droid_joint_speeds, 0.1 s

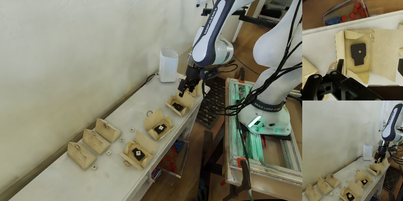R joints -75 21 47 -167 12 180 -10, 304 -81 113, 11 24 -96, 50 83 26, 88. Camera 298 571 764, 19 -64 -75, -96 -29 0

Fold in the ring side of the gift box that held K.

[-0.07, -0.02, 0.05, -0.02, -0.01, -0.01, -0.01, 0.00]
